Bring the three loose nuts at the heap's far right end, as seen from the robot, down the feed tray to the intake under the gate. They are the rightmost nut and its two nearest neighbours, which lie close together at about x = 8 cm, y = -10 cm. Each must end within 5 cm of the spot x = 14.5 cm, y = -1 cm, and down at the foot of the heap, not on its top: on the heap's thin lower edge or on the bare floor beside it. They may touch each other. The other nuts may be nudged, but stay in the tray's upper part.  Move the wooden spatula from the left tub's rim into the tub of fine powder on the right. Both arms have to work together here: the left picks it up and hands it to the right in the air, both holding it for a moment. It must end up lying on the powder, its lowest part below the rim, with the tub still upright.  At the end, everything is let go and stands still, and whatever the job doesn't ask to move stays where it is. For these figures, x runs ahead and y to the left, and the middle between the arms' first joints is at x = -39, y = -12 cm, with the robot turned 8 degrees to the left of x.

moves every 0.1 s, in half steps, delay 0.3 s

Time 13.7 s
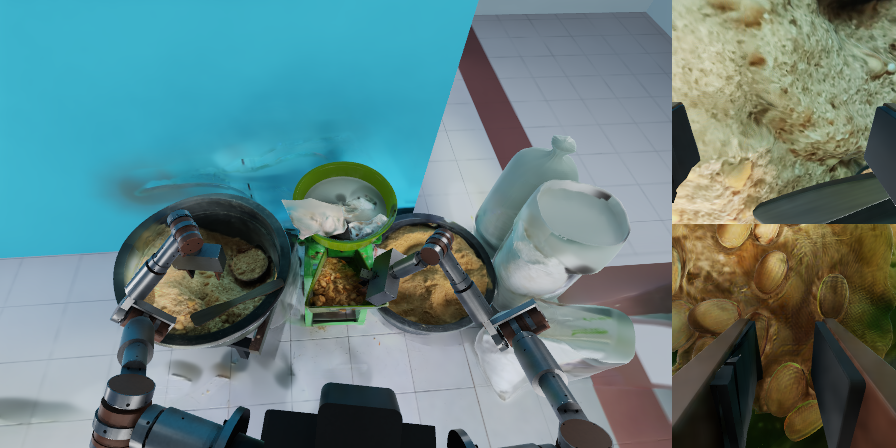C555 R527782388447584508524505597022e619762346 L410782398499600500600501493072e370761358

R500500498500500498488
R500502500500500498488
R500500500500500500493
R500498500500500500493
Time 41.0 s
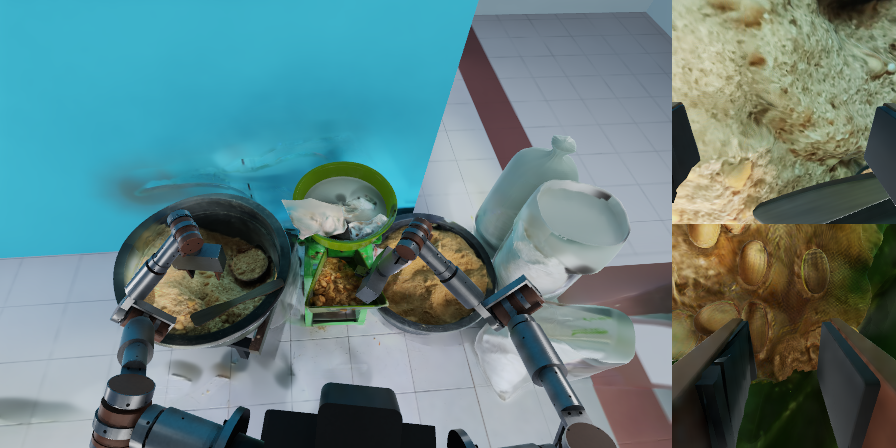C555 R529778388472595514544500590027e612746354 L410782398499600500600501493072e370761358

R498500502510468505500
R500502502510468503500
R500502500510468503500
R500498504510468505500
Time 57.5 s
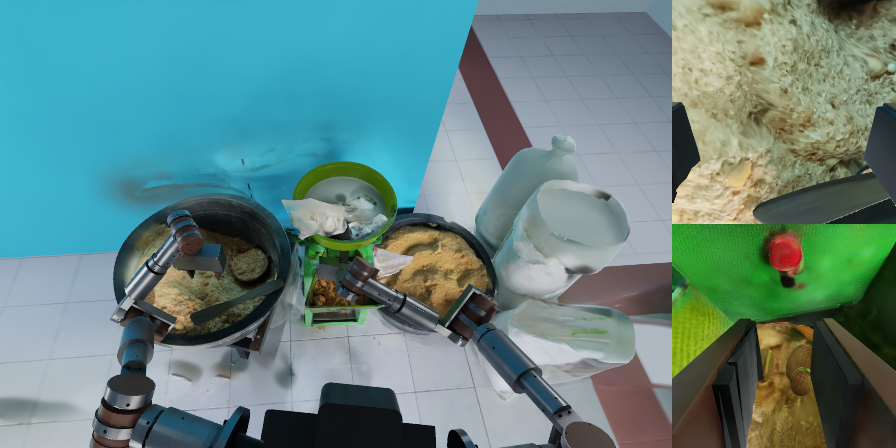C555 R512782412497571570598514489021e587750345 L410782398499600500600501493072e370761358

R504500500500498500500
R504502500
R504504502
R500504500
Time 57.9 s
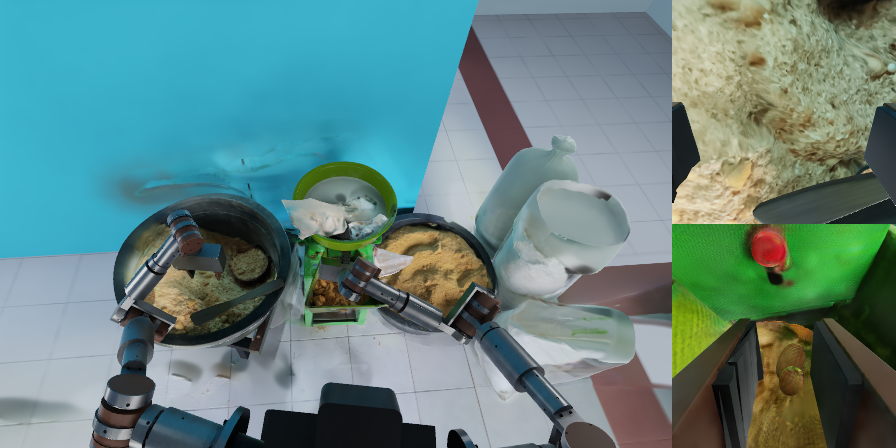C555 R513782412497571570598514490021e589750347 L410782398499600500600501493072e370761358

R500504500
R500504502
R500506502e507492505
R500506500e509492507
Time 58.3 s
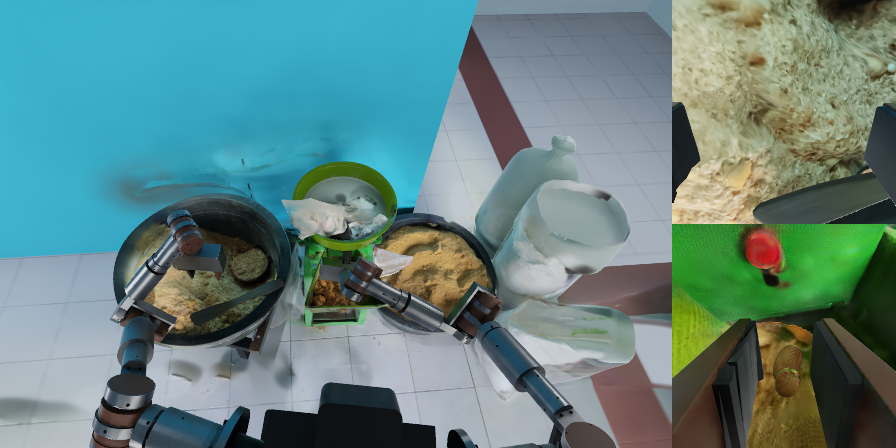C555 R514782412496571570599515491021e590750347 L410782398499600500600501493072e370761358

R502500502
hold
hold
hold
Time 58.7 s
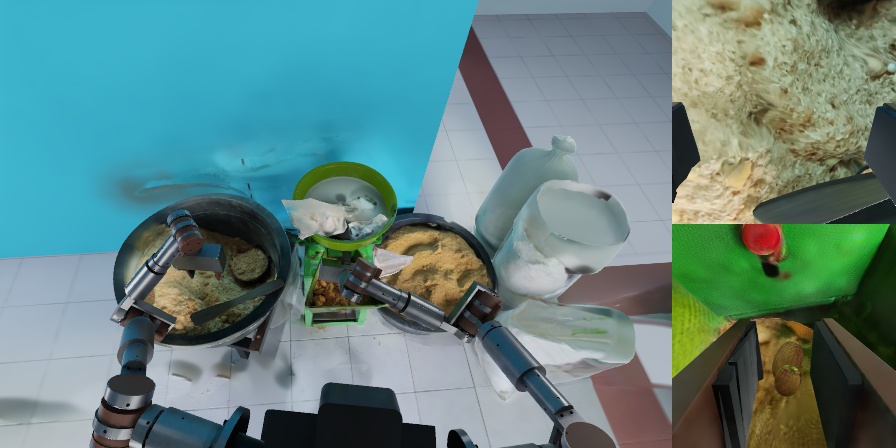C555 R513783412496571570599514491021e591749347 L410782398499600500600501493072e370761358

hold
R500494498500498500529
R502486496500500500529
R502490498500500500510
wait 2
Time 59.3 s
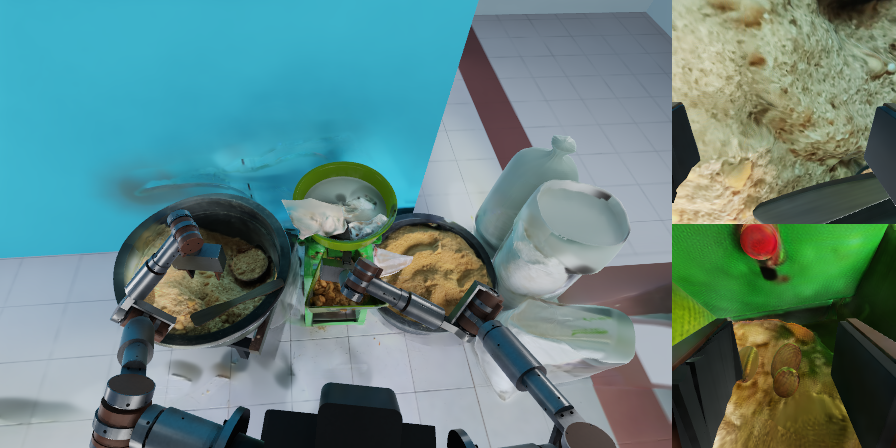C555 R514783412496571570599514491045e591749348 L410782398499600500600501493072e370761358

hold
R513486483
R525474468
R525472466
R527474466
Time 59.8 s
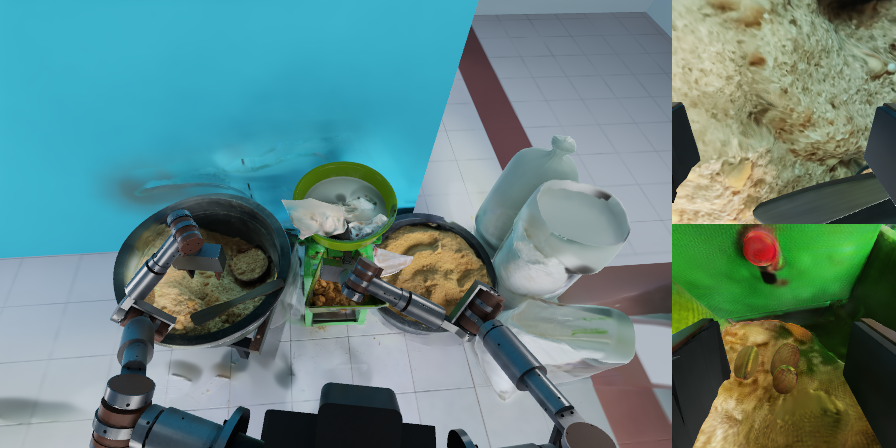C555 R514781411496571570599514492051e592748348 L410782398499600500600501493072e370761358

R525466466500500502506
R523456468500500502506
R521448462500500500518
R514440455502500500516
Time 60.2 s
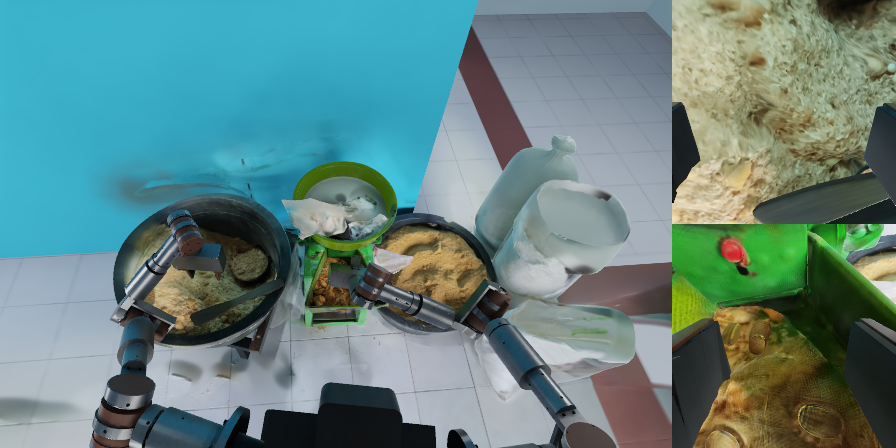C555 R520775403496571570599514492052e596748350 L410782398499600500600501493072e370761358

R506464473
R499488494
hold
hold
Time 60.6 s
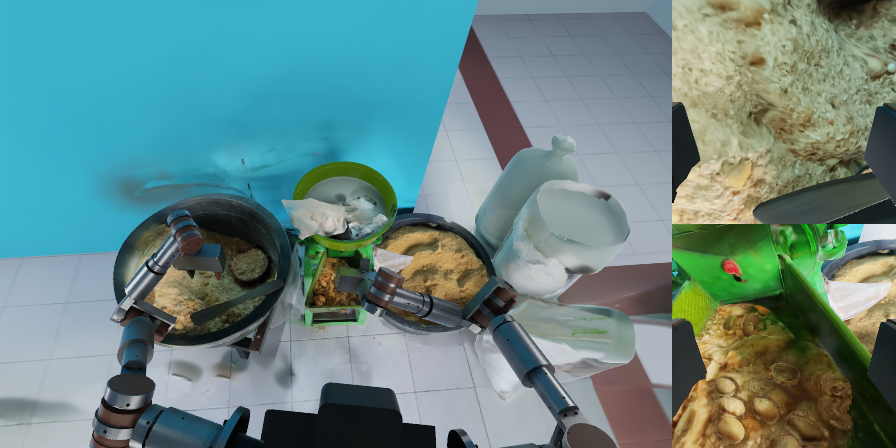C555 R525765395496571570599514491072e598745351 L410782398499600500600501493072e370761358

R498500498e500496500
R493496489496496498500e498488504
R488488477494492497500e497476506
R483482469494490497500e495464510
R480478458492486495500e493452513
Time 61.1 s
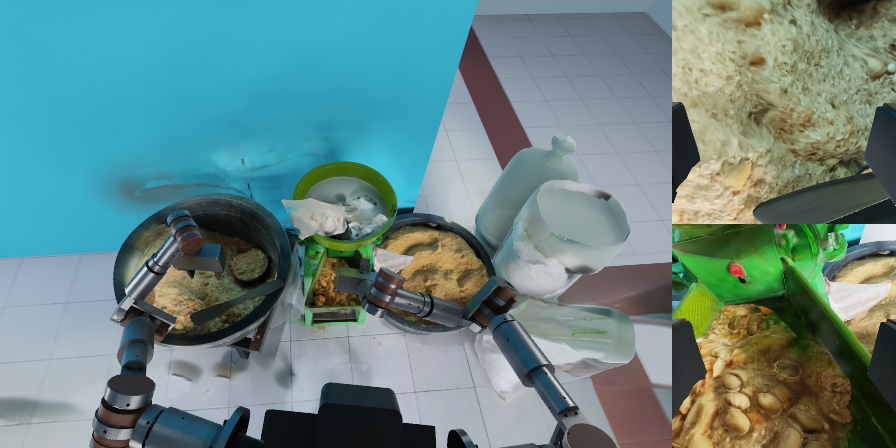C555 R524764394496571570599514492072e598743352 L410782398499600500600501493072e370761358

R481474447489484493500e491440513
R485472441489484491500e491434511
R492470434487482487500e489426509
R500468432486482483500e489420507
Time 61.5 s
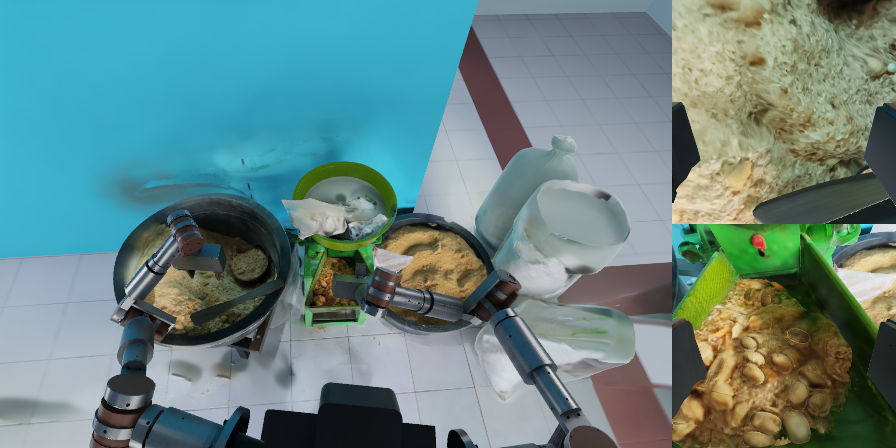C555 R521761386492576564599510500072e596735354 L410782398499600500600501493072e370761358

R509468425486484481500e488414503
R517466422486484479500e488412499
R528464425488486477500e489412493
R536464427488488475500e489412489
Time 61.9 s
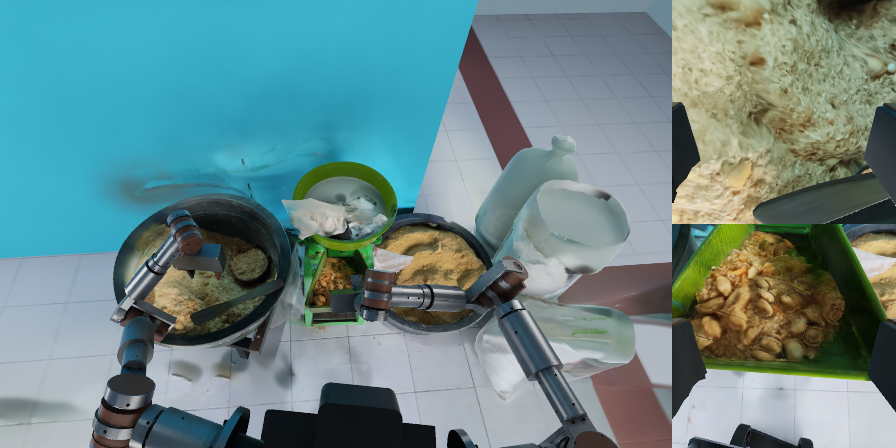C555 R520755371493584554599500512072e594719355 L410782398499600500600501493072e370761358

R540464428488488475500e491414485
R544464434490492475500e492420483
R547464440492494475500e492424479
R545464444492496477500e494430478
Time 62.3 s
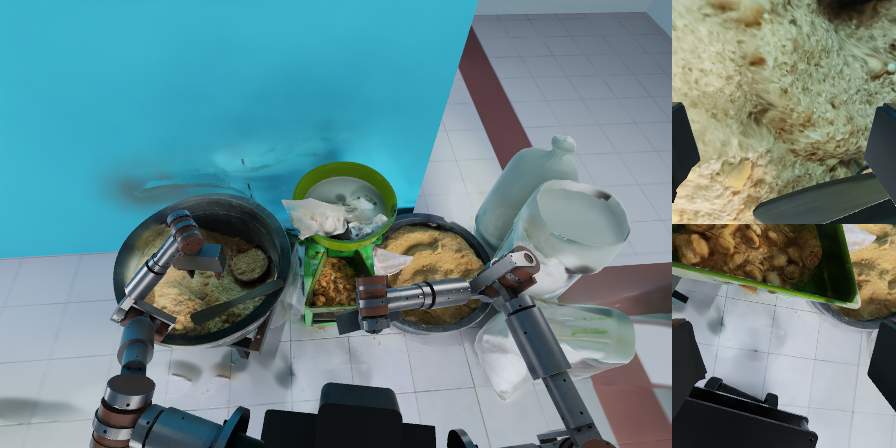C555 R527748354503590544596485524072e591701354 L410782398499600500600501493072e370761358

R544466450494498480500e496440478
R539472460494498482500e496450480
R531476467497500484500e496458482
R522480476497500488500e497470484
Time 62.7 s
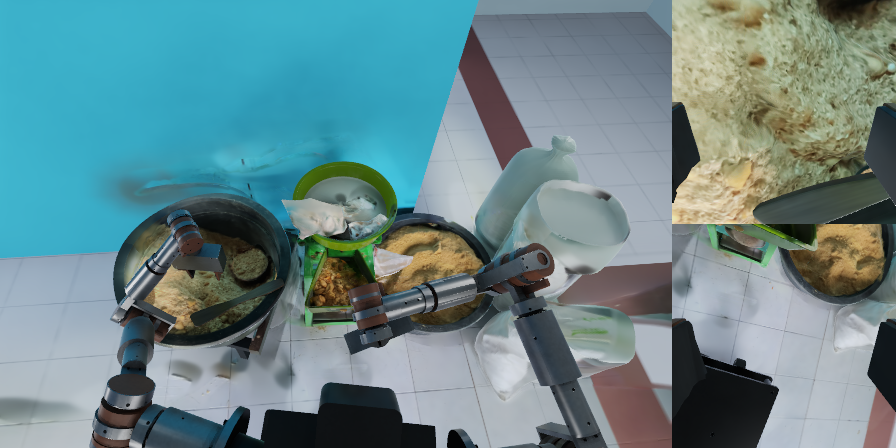C555 R537741341518591537591470529072e590686350 L410782398499600500600501493072e370761358

R513490487497500494500e499482492
R506496495e500494498
hold
hold
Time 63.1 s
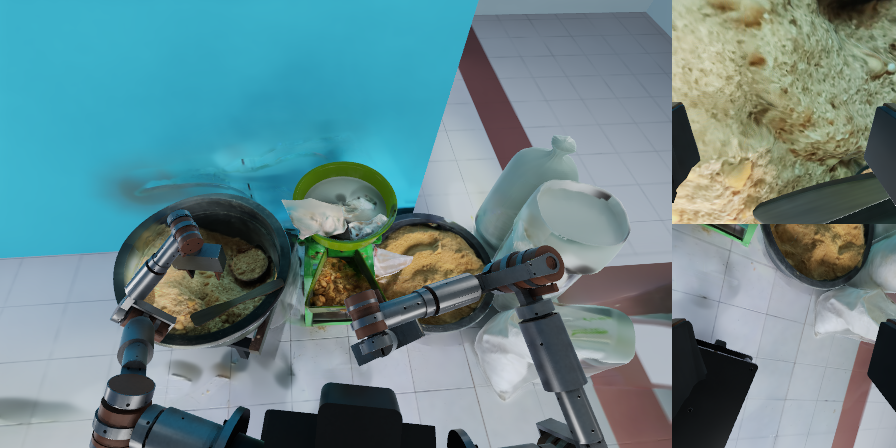C555 R542736334527590534587462531072e589678346 L410782398499600500600501493072e370761358

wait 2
L510498499500508500500e503494506
L538492497498528500500e510480519
L569484488496550502500e521462534
L588478478496566504500e528446546
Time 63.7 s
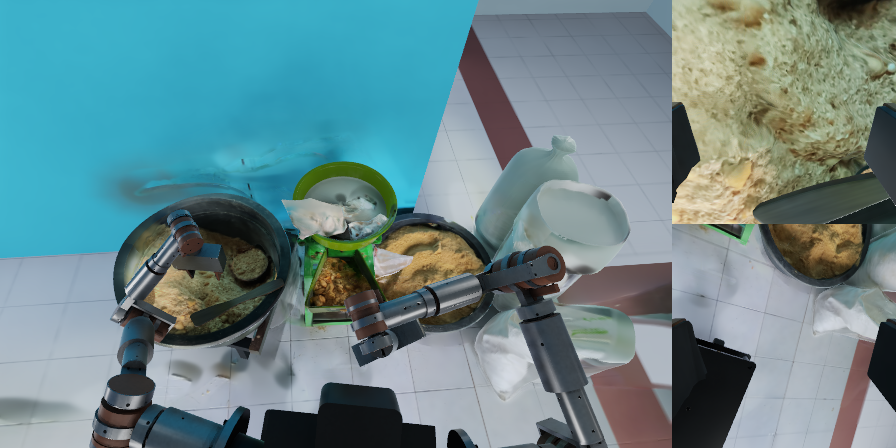C555 R543736334527590534587462531072e589678346 L411783398499600499600501492072e370760359

L592478468493578507500e532434549
L583480457489580509500e534426549
L564486450489572511500e532426541
L546490452489562511500e529430534
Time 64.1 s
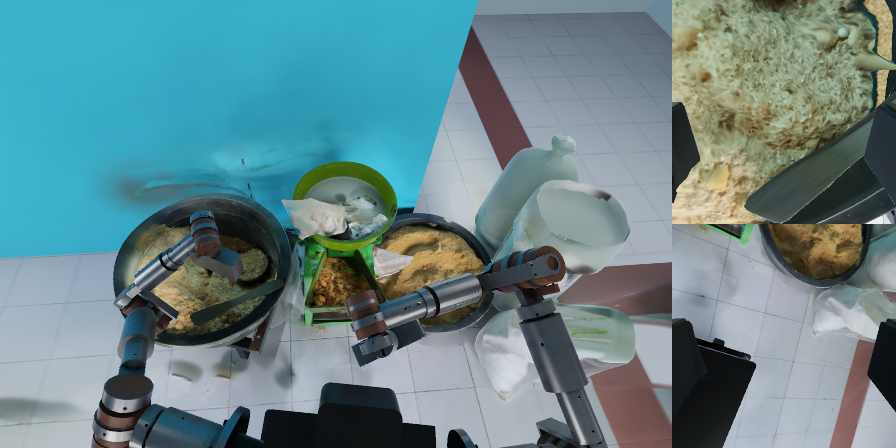C555 R543736334527590534587462531072e589678346 L426780394496600497588502452072e374752366

L525494462491548511500e522444524
L512496479495528508500e515466513
L503498492498510504500e507486505
hold
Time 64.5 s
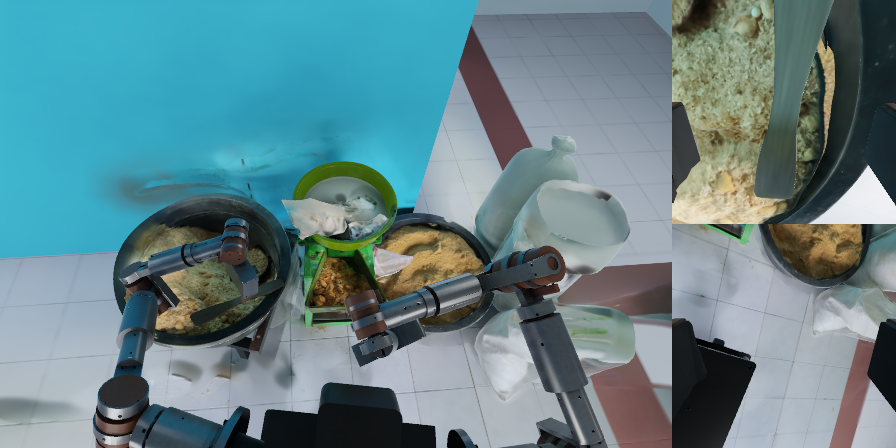C555 R543736334527590534587462531072e589678346 L439777384486599492552500415072e381738374

hold
hold
hold
L498522504e493512495
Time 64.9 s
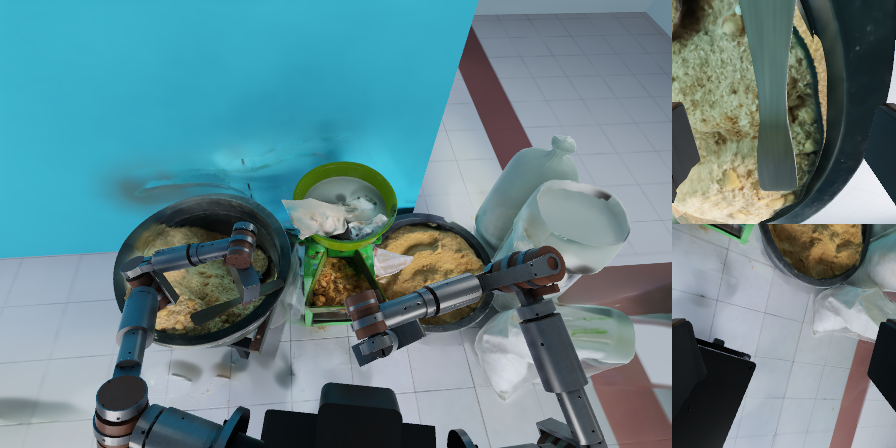C555 R543736334527590534587462531072e589678346 L440777382483598492545500410072e382734375

L493566511500504500500e485536487
L487576509498506500500e480540484
L492538501e489522491
L498508498
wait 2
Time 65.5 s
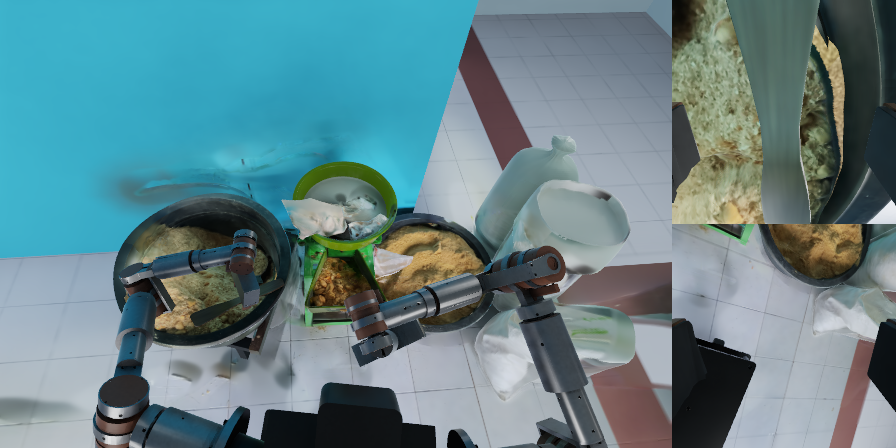C555 R543736334527590534587462531072e589678346 L439788383483598492542500409072e380739373

hold
L500502500500500500488
L500504500500500500488
L500504500
L500504500e507526493
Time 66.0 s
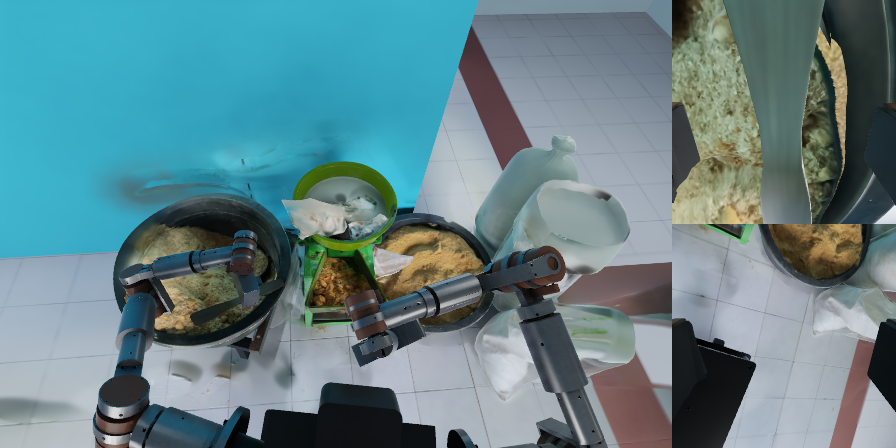C555 R543736334527590534587462531072e589678346 L439788383483598491542500409068e380740373

L500504500500500500494e509530493
L502506498500500498495
L500506500
L500504500
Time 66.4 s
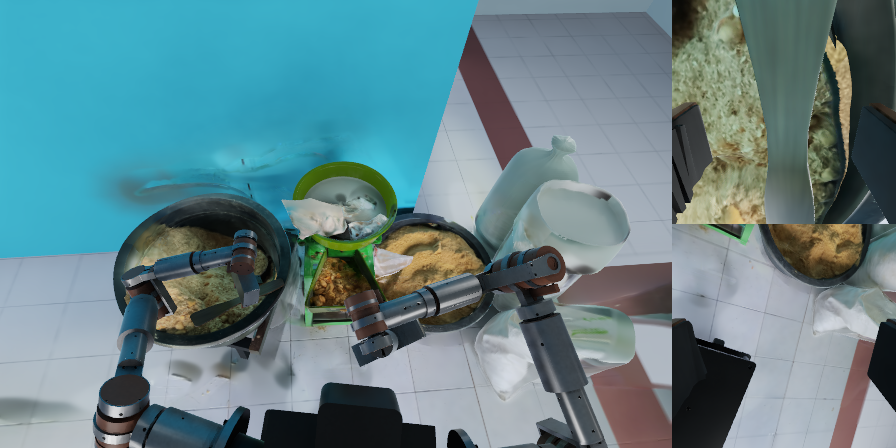C555 R543736334527590534587462531072e589678346 L438788384483598492542500409059e381742373

L500504500
L500504500
L500506500
L500506500500500500495
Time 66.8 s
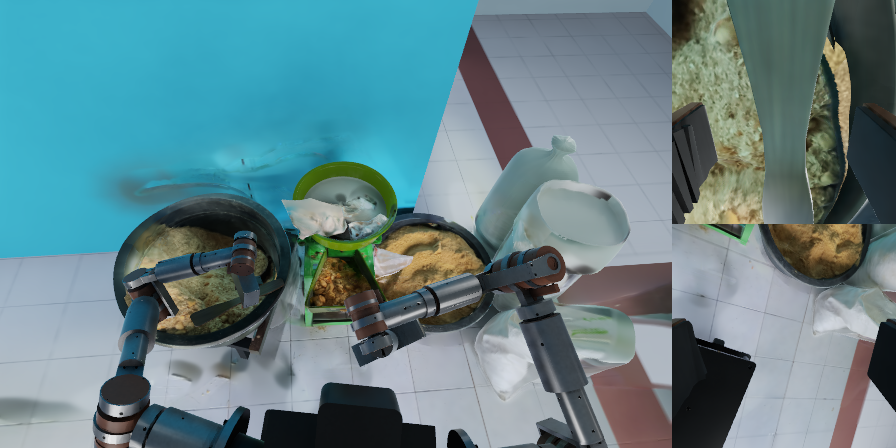C555 R543736334527590534587462531072e589678346 L439789384483598492542500409057e381744372

L500504500500500500495
L500504500
Le506512497
L500504500e506514497
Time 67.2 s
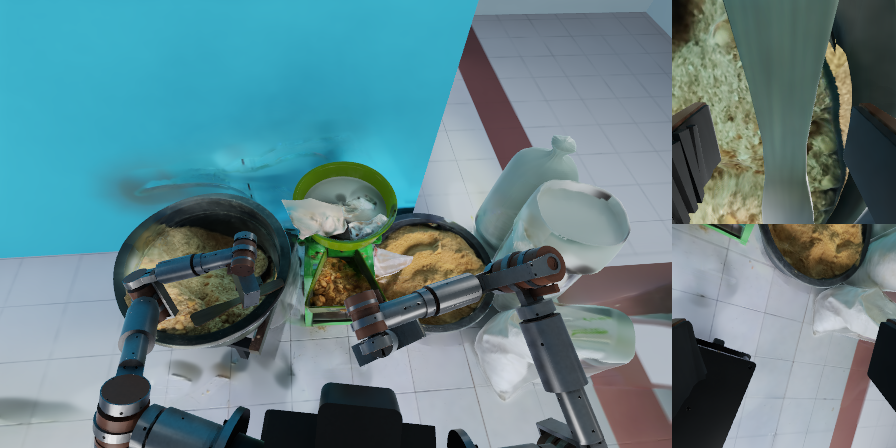C555 R543736334527590534587462531072e589678346 L439790384483598492542500409053e381744372

L502506500
L500504498
hold
hold
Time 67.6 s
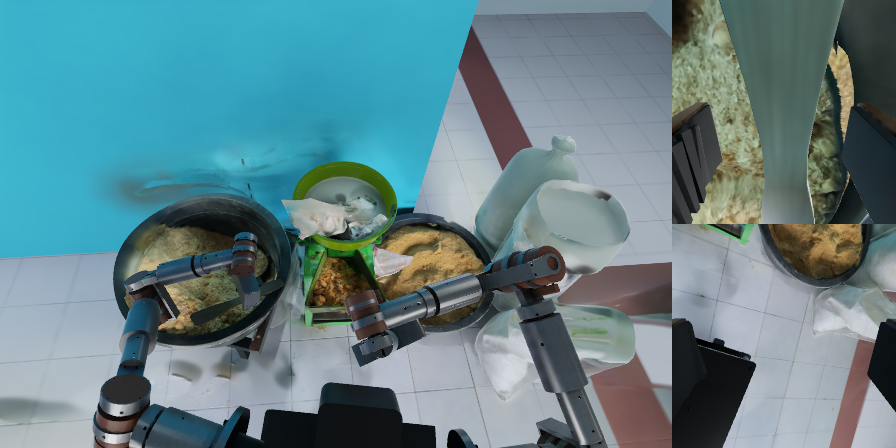C555 R543736334527590534587462531072e589678346 L439791384483598492542500409052e381746371

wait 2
L500500500500500500492
L500500500500500500492
L500500500500500500484
L500500500500500500484
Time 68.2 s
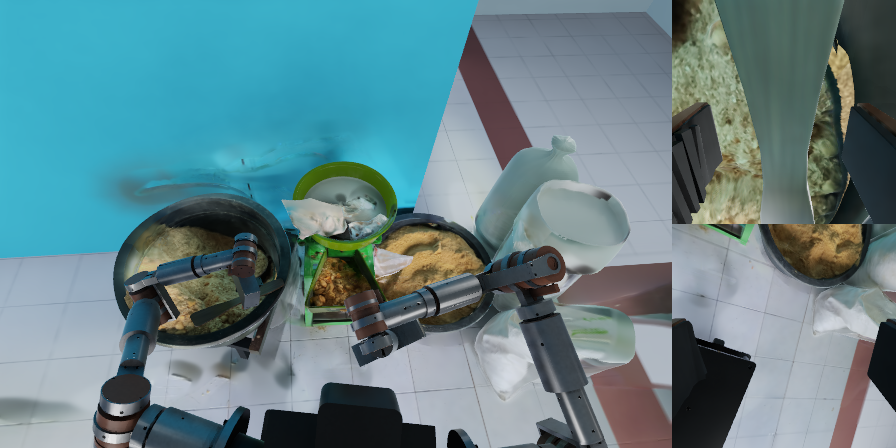C555 R543736334527590534587462531072e589678346 L439791384483598492542500409050e381746371

L500500500500500500484
L500498500500500500487
L500484502500500500488
L500472500500500500492
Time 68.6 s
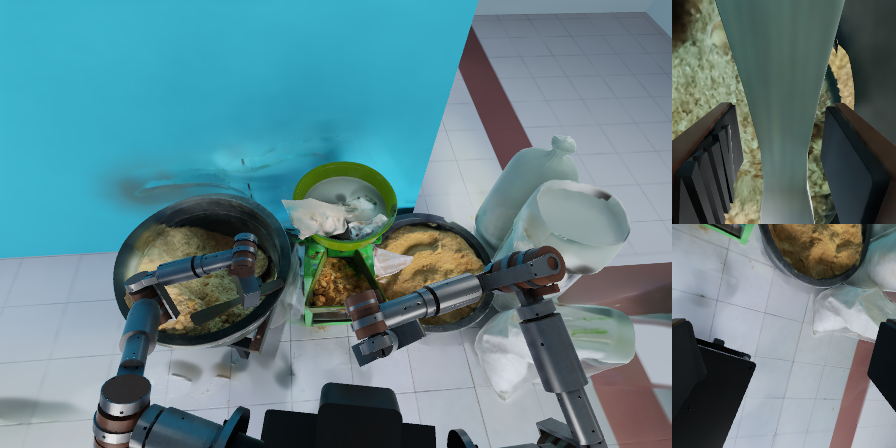C555 R543736334527590534587462531072e589678346 L439791384483598492542500409033e381746371

L519442492500500500492
L537416485500500500492
L551410482
L557412481e559434527
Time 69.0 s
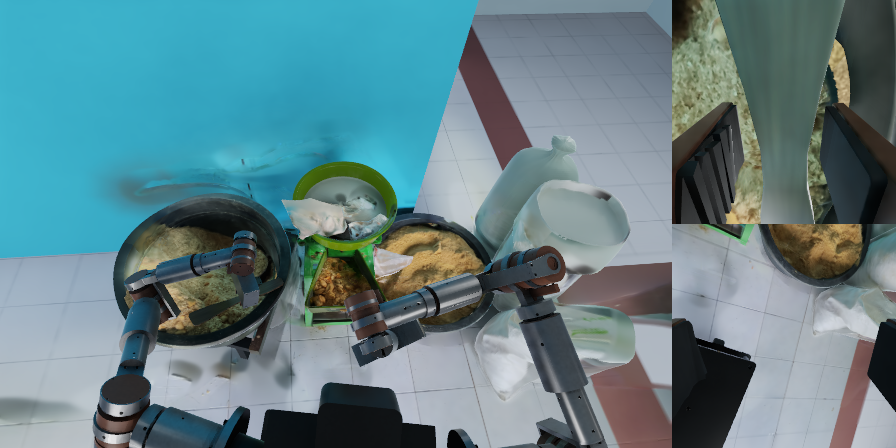C555 R543736334527590534587462531072e589678346 L439787383483598491542499409033e383744372

L555420481e556432523
L551424482
L529458489
L508490499
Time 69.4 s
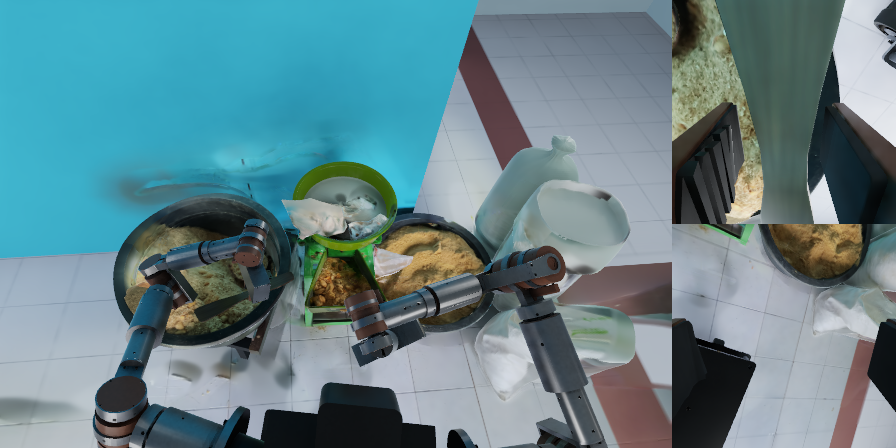C555 R543736334527590534587462531072e589678346 L449768378483598491542499409033e394733378

hold
hold
hold
L506500497500498500490e504500500
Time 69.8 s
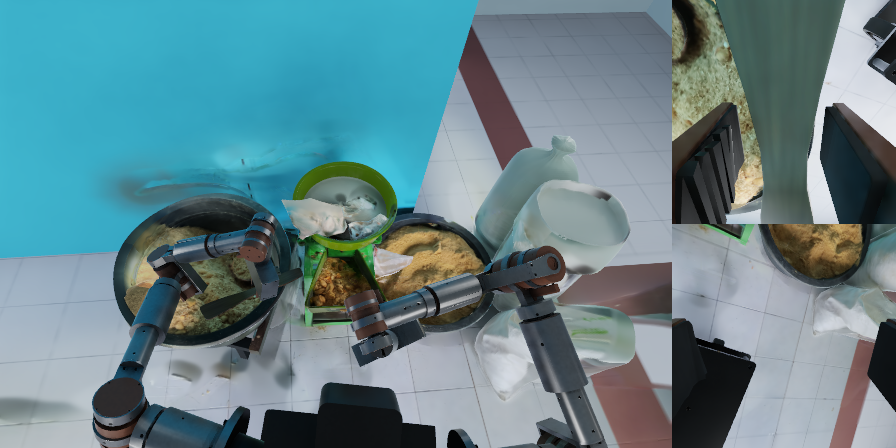C555 R543736334527590534587462531072e589678346 L455761377484598492542500409033e401727380

L522502496500490496490e510502501
L542502494499482492490e518504500
L562504493499472488490e528504500
L579504489497464484490e536506499
L593500486495460484490e544508498
L605498483490454483490e550506498
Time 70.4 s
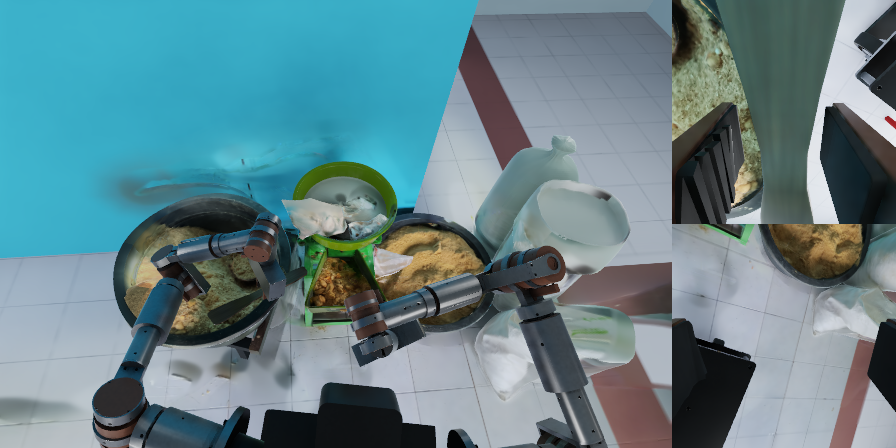C555 R543736334527590534587462531072e589678346 L461761376488599490551498414033e404727380

L613494480488450483490e552508495
L621490479484446483490e558508493
L624488477480446484490e557506491
L620484475479448486490e555506491
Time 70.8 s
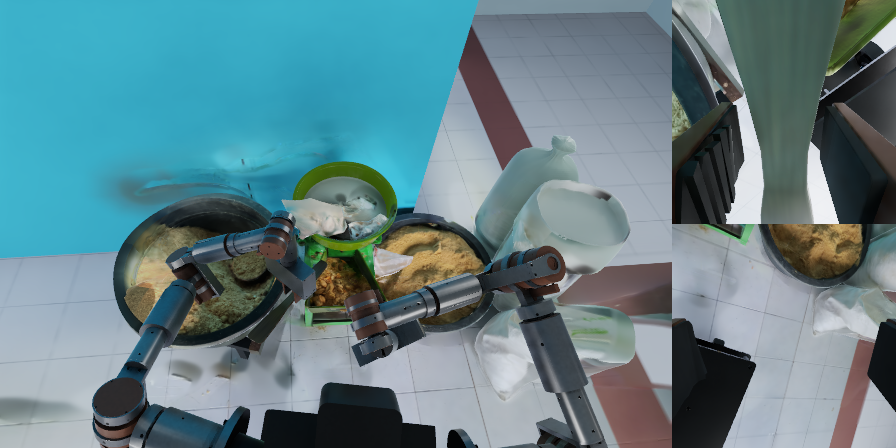C555 R543736334527590534587462531072e589678346 L483761372506599484576485437033e413729379

L616478474477448486490e555506489
L608476474475450488490e551506487
L600478475475456490490e549504486
L592478476475460492490e545502486
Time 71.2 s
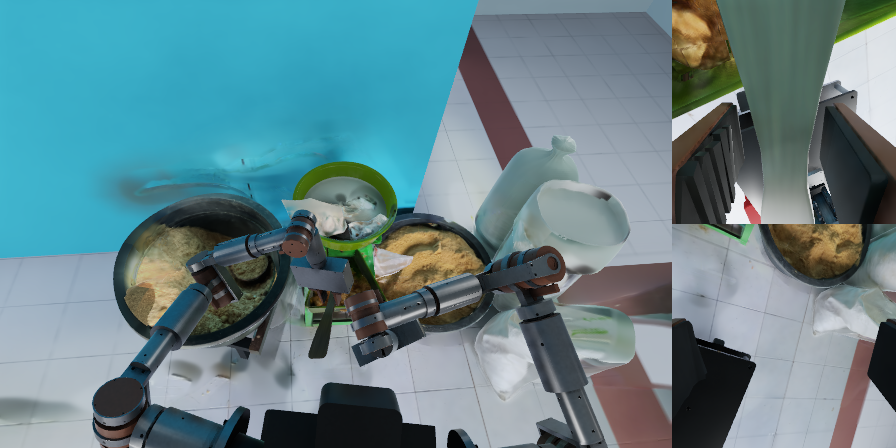C555 R543736334527590534587462531072e589678346 L509758368526593476592468477033e425730377

L578478479477466494490e539500487
L561482483482474496490e531500489
L543486486486482497490e523500492
L523492492492490499490e514500495
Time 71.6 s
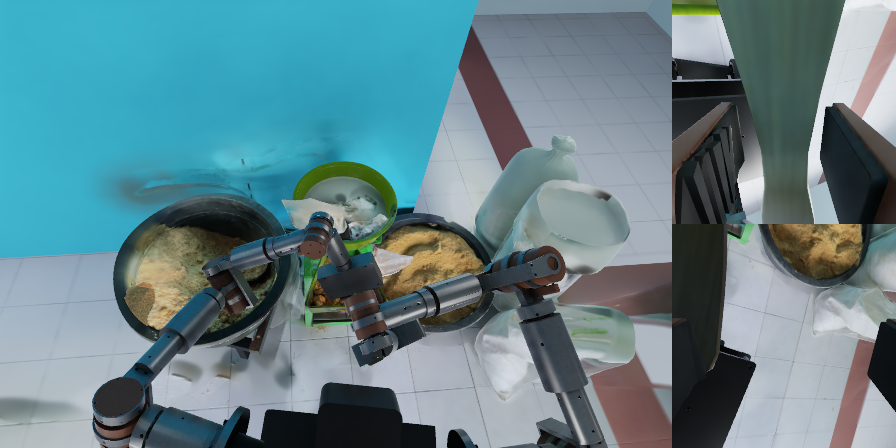C555 R543736334527590534587462531072e589678346 L530753363542586470591461515033e434731375

L510496497e506500497
hold
hold
hold
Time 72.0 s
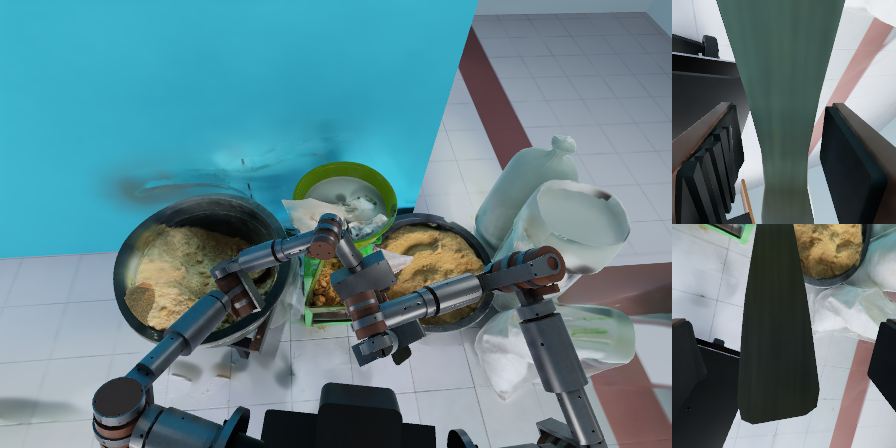C555 R543736334527590534587462531072e589678346 L538751360547582468587461529033e439731373

hold
L491480507
L479462514
L481462514
L483466512e504494500
L491480507e508504495
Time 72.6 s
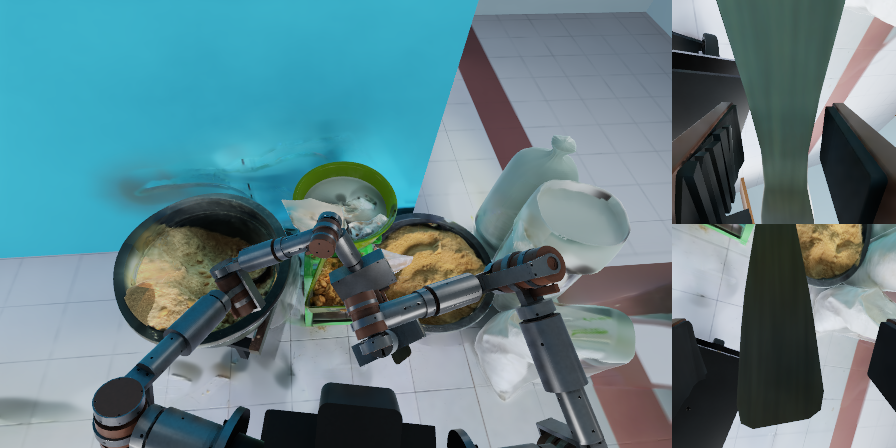C555 R543736334527590534587462531072e589678346 L537749361547582468587461530033e439730373

L500494500
hold
hold
hold
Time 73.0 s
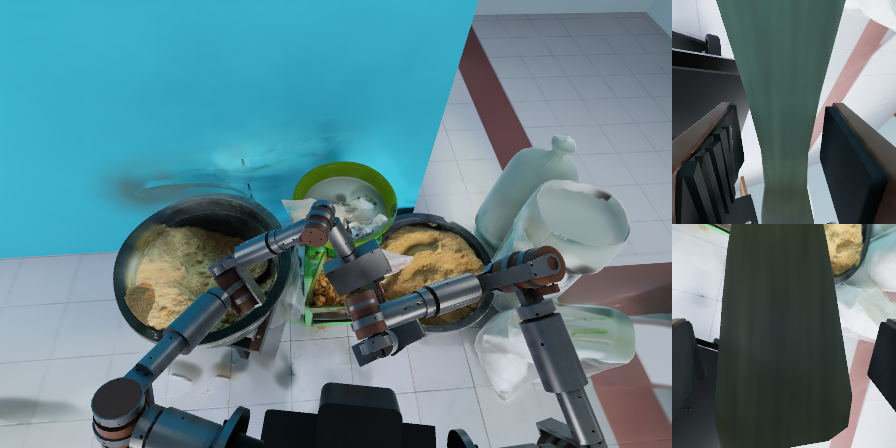C555 R543736334527590534587462531072e589678346 L534743363548582468587461530033e439728374

R500500500500500500462
R500500500500500500462
R500500500500500500482
R500500500500500500488
R500500500500500500488
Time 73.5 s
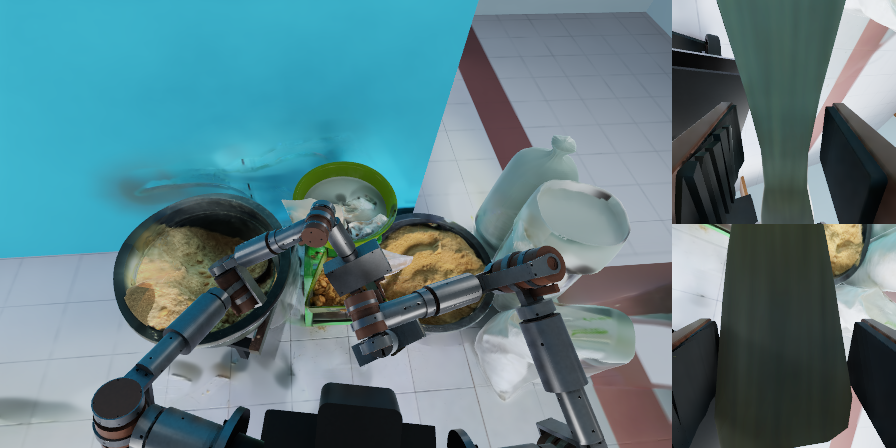C555 R543736334527590534587462531050e589678346 L534743363548582468587461531033e439728374

R500500500500500500488
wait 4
L500500500500500500526
L500500500500500500526
L500500500500498500511
hold
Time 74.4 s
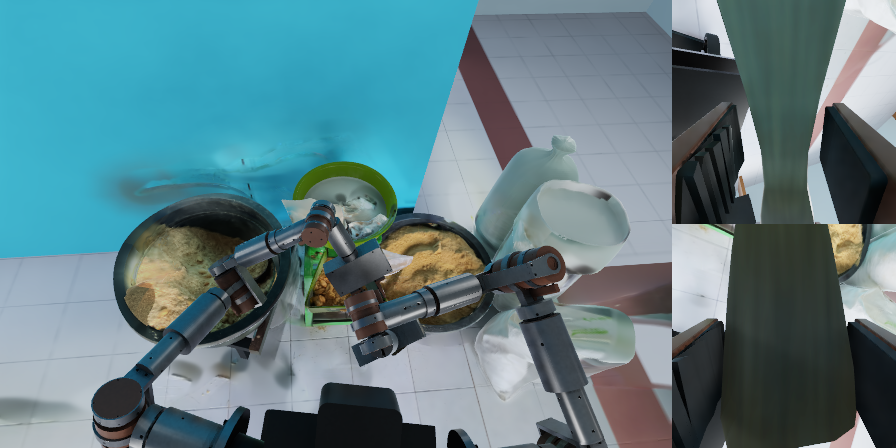C555 R543736334527590534587462531047e589678346 L534742363548582468587461530040e439728374

hold
hold
L488476505499498494508
L475452508499496486508
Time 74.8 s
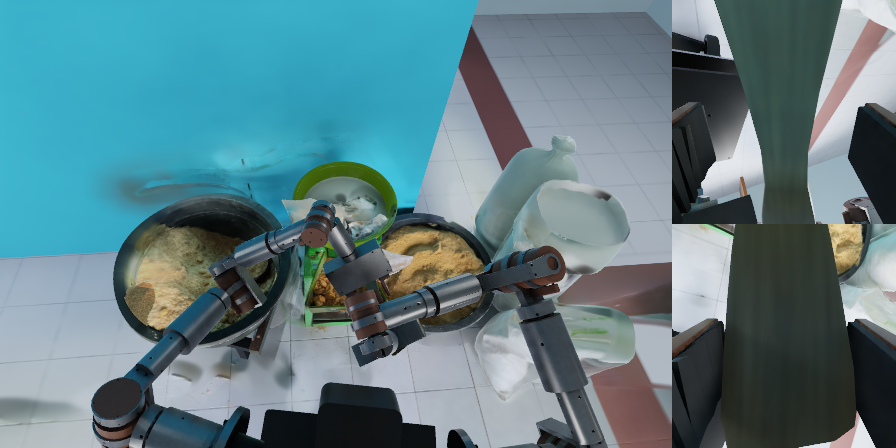C555 R543736334527590534587462531047e589678346 L534742363548582468587461530058e438728374

L463446515500494480500
L456448520500492478500e462534503
L456456520500492482500e472538498
L461464515499494484500
L477482510499496490500
